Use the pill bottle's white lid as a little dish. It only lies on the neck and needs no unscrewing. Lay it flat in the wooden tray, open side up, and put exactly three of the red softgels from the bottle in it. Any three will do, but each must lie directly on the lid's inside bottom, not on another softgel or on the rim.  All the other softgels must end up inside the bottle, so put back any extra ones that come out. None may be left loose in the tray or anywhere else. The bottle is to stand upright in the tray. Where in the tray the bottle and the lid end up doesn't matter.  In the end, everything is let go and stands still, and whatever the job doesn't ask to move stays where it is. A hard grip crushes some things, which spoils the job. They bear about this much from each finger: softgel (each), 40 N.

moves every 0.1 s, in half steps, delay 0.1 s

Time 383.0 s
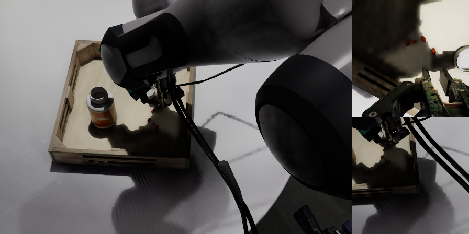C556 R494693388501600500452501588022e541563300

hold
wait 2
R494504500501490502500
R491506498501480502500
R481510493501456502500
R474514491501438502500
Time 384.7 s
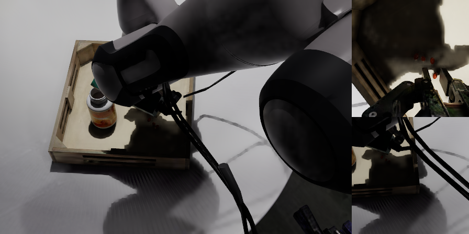C556 R487696383500600500416501554022e541564302

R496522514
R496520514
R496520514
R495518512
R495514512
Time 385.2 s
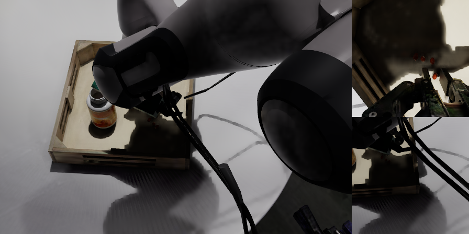C556 R487698383500600500415500552022e541564302

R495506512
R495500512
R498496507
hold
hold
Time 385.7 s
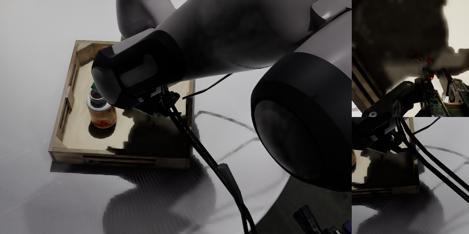C556 R486699385500600501414500552022e540566303

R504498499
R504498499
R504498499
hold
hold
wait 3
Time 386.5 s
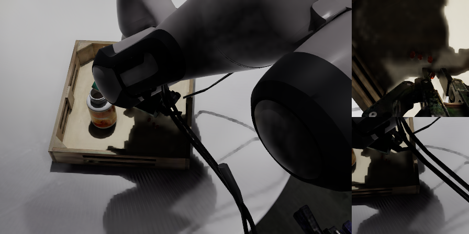C556 R487699385501600500414500552022e540566303

R499498498498500501478
R499498498500500500478
R499498498500500500479
R499500498500500500495
R499500498500500500495
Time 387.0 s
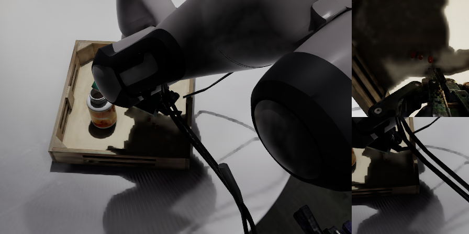C556 R487698385501600500414501552005e540566303

R499500498500500500495
R499494498
R499486498
R496476507
R496464516
R492458538
R488456553
R486470565
R483488570
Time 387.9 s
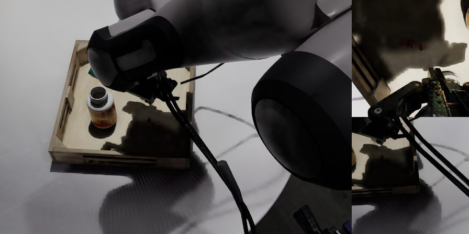C556 R485691391501600500414501552005e540567304

R484514559
R487532548
R488536531
R491530519
R493518510
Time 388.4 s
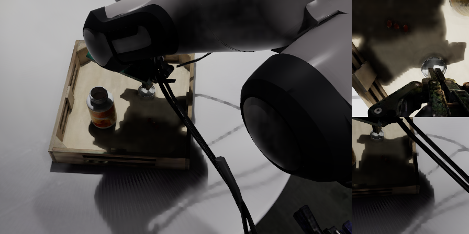C556 R484694398501600500414501552005e539572307

R494508508
R495504506
R495504506
R497504505
R497504503
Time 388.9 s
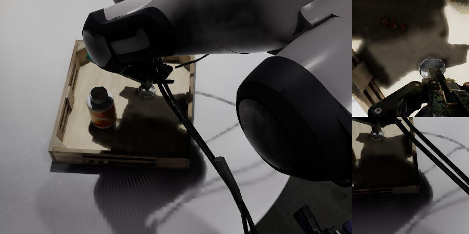C556 R484694398501600500414501551005e539573308

R497504503
R498504501
R498504499
R498502499
R495500497
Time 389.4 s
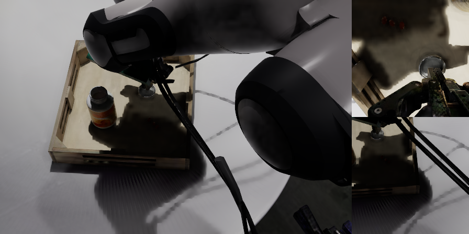C556 R484695399501600500414501552005e538574308

R495498497
R495498497
hold
hold
hold
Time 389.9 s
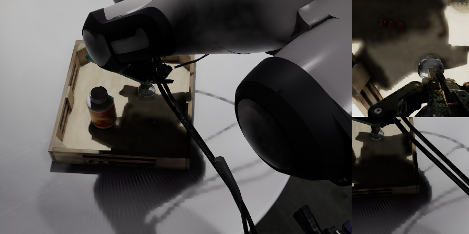C556 R483695399501600500414501552005e538574309

hold
hold
R502500499500500500522
R501500498500500500522
R501500498500500500522
R499500498500500500511
